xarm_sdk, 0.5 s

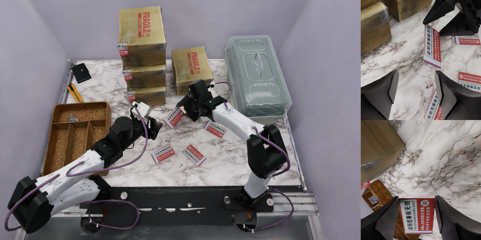R 367 -19 121, 53 33 -78, -48 -65 -59, 52. L 273 99 173, 79 -54 -29, -53 -84 11, 53. Camera -133 -19 982, 46 1 -89, 4 -100 1
right.set_servo_cartesian([367.5, -18.8, 120.7, -142.8, -10.7, -44.2])
right.set_gripper_position(536)
left.set_servo_cartesian([273.0, 99.3, 173.1, 158.3, -72.0, -11.5])
left.set_gripper_position(553)

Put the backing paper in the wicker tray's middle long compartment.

right.set_servo_cartesian([380.0, -14.3, 155.5, -135.1, -12.6, -44.8])
right.set_gripper_position(475)
left.set_servo_cartesian([270.9, 84.1, 173.8, 153.3, -73.1, -6.9])
left.set_gripper_position(554)
